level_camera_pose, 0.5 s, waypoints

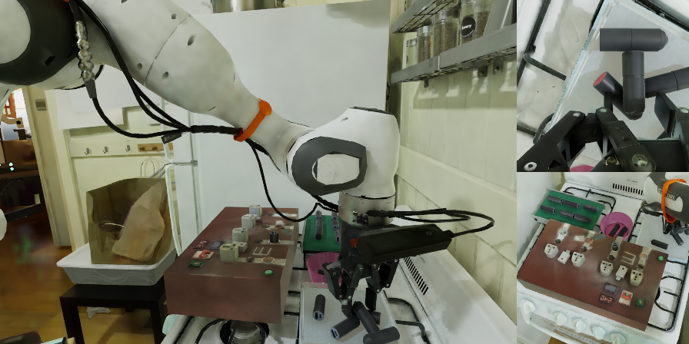R 166 353 495, -2 100 4, -96 -1 -30, 44. Camera 420, -1 20 98, 100 4 0
R542588374498600504404499470044

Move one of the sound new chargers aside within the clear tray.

R542588374498600504405500470000
